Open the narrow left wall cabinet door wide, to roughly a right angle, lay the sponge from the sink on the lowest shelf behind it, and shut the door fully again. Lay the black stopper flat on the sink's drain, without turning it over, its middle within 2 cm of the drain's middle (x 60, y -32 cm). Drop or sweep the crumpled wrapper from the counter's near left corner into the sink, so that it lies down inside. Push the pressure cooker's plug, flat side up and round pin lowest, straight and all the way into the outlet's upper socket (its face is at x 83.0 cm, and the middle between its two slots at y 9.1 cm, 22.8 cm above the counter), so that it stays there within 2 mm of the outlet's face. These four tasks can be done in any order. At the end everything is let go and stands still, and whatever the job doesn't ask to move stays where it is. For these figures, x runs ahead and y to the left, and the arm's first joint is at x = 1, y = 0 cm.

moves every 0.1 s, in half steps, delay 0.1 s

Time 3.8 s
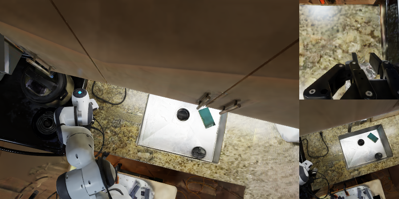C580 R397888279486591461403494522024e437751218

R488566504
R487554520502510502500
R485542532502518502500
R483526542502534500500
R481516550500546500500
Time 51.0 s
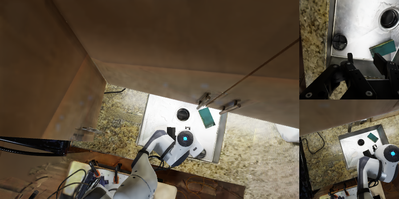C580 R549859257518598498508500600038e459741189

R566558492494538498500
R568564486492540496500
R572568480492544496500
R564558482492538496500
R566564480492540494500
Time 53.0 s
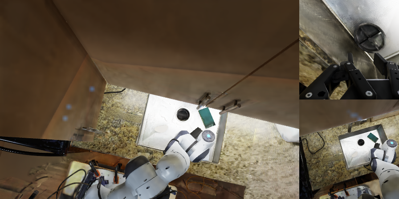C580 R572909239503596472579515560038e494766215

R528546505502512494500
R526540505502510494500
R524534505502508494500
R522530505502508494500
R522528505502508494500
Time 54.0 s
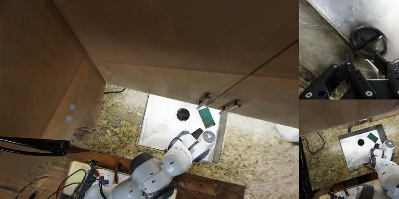C580 R574919238501596472583515554038e498773218

R518508504502506496500
R518508504502504496500
R516508504502504496500
R514508504
R510506504
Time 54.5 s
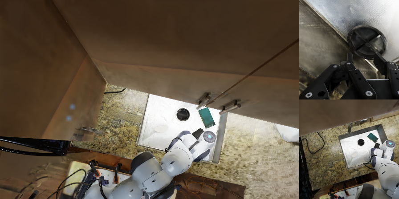C580 R575920238502596473583514554038e499774219

R506504502
hold
hold
hold
hold
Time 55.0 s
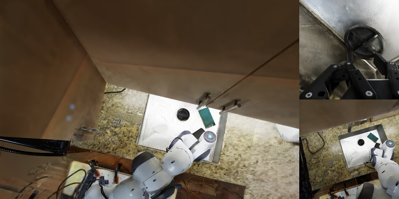C580 R577921238503596473584513553038e500776219

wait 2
R498508502
R500516502
R502532504
R506546504
R506552506
R506552506
R506538506
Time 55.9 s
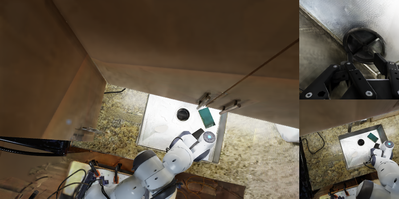C580 R577926238503596473584513553038e501779220

R506532506
R504526506
R504524504
R502518504
R502520504
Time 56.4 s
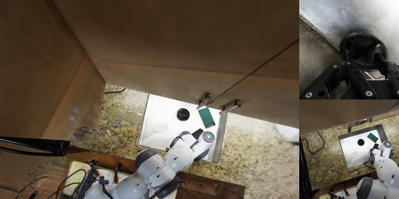C580 R577932238503596473584513553038e503783222

R500520504
R500522504
R500522504
R500516504
R500512504
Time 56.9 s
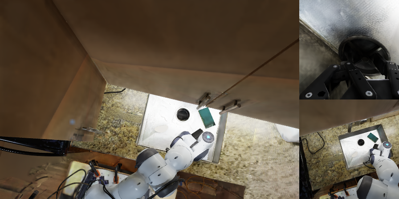C580 R577935238503596473584513553038e504785222

R500506506
R500504506
R500502504
R500504504
R498504504
R498504502
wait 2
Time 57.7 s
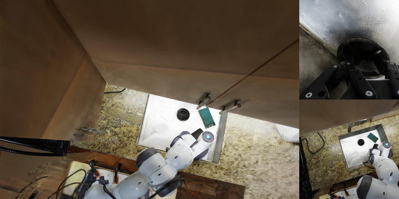C580 R577936239503596473584513553038e504786223

hold
R500500500500500500461
R500500500500498500461
R498500500498498500464
R498502500498498500472
R498502500498498500472
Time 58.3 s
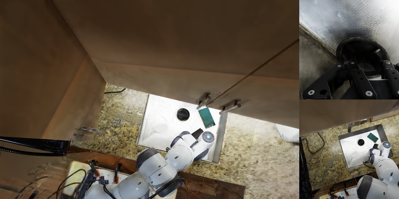C580 R578936239503596473584512553027e504786223

R498502500498498500472
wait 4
R496486500
R496468502
R494444508498496500490
R490418512498494500490
R485418530498478500490
R477424541498464500490
R467442549496452502490
R463460555496448502490
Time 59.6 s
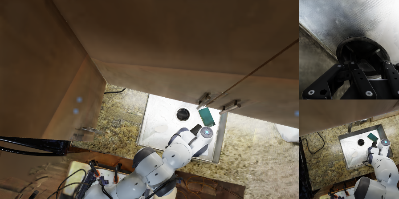C580 R577929247507596474578511562027e501782224

R463470559498444502490
R469474559500444500490
R474474561502442500490
R476472561502442500490
R478470561502442500490
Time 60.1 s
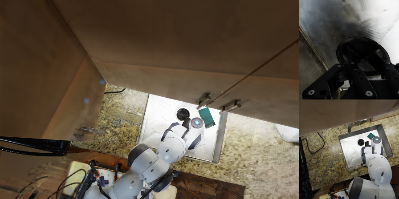C580 R570928261514596476552513584027e496781228

R478470563502442500490
R478470563502444498490
R478470565502444498490
R480472565502442498490
R480472567502442498490
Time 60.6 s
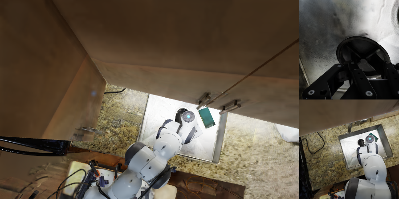C580 R565927275521596483520513597027e494781230

R482472566500442498490
R484472568500442498490
R486474570500442498490
R488476572502442498490
R490478574502442498490
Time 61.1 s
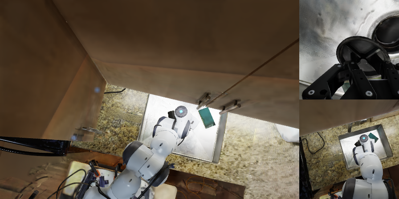C580 R559926289525596491484513598027e492782232

R492482574502442498490
R496496570502446498490
R500508562502452498490
R507510542502466498490
R513520526502478498490
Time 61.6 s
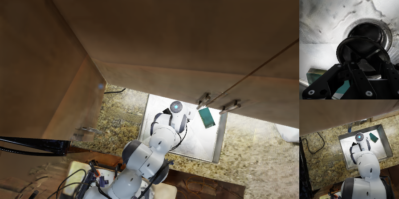C580 R554926302526596500454513588027e492784233

R518522514504486498490
R520522507504490498490
R520512506504492498490
R522508503502494498490
R522504503
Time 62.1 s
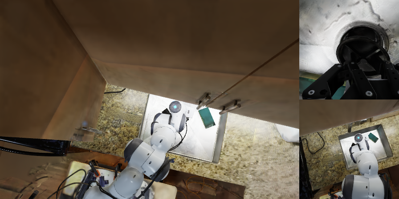C580 R553932304526597502448512585027e493788235

R522504503
R522506501
R520506502
R520504502
R522498501504496496490
